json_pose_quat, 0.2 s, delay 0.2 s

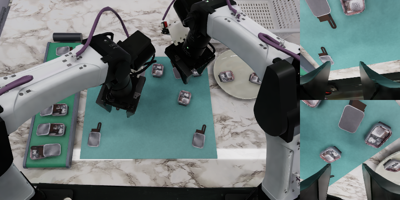R 371 -120 70, 5 11 -99, 64 -77 -5, 55. L 246 85 86, 11 -1 -99, -25 -97 -2, 52. Camera 7 3 704, 40 0 -92, 2 -100 1
{"right": {"position": [0.371, -0.120, 0.070], "rotation": [0.045, -0.939, -0.339, -0.045], "gripper": 0.055}, "left": {"position": [0.246, 0.085, 0.086], "rotation": [0.002, -0.990, 0.129, -0.057], "gripper": 0.052}}

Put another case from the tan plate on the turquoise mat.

{"right": {"position": [0.377, -0.171, 0.086], "rotation": [0.055, -0.896, -0.436, -0.059], "gripper": 0.056}, "left": {"position": [0.239, 0.023, 0.086], "rotation": [-0.007, -0.991, 0.111, -0.079]}}
